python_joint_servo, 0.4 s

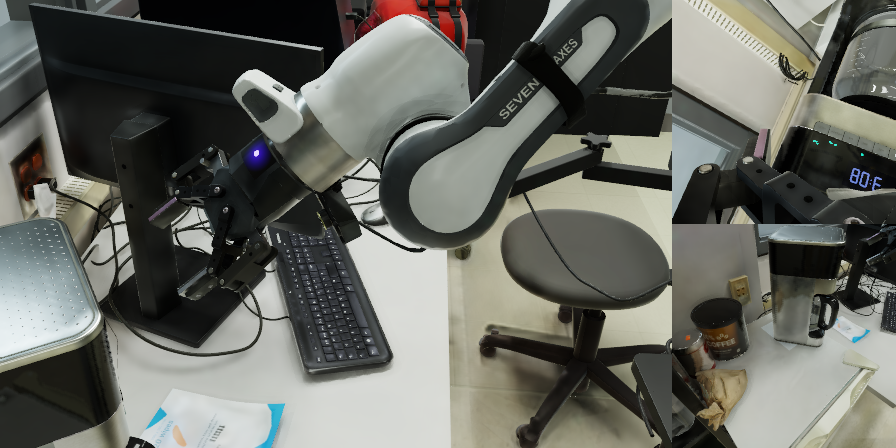R joints -56 42 46 -114 -24 187 -47, 761 -111 305, 75 18 -64, -50 78 -37, 87. Camera 540 460 711, 8 -85 -53, -100 -9 0
arm.servo_j([-0.980, 0.727, 0.802, -1.984, -0.420, 3.271, -0.814])
arm.gripper.move(0.087)

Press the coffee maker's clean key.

arm.servo_j([-0.993, 0.708, 0.808, -2.011, -0.419, 3.277, -0.812])
arm.gripper.move(0.088)
